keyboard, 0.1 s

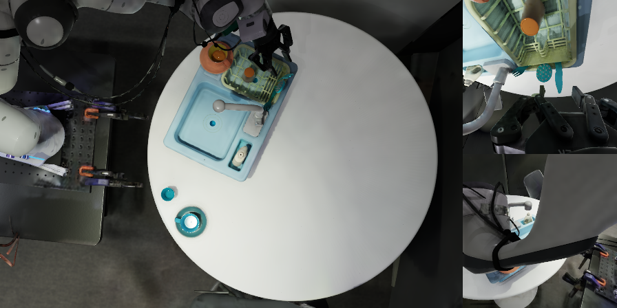R 140 1337 349, 44 73 -52, 70 9 71, 50. Camera 1516, 0 100 7, 100 0 0

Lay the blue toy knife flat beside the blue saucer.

> x1
